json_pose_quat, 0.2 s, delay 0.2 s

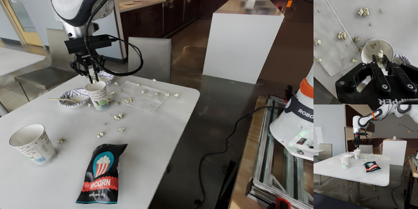R 714 218 146, -1 0 -100, 40 92 0, 21. Camera 173 530 447, 46 -64 -62, -82 -57 -3
{"arm": {"position": [0.714, 0.218, 0.146], "rotation": [0.003, -0.202, -0.979, -0.001], "gripper": 0.021}}

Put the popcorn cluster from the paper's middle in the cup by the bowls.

{"arm": {"position": [0.716, 0.220, 0.142], "rotation": [0.004, -0.211, -0.978, 0.003]}}
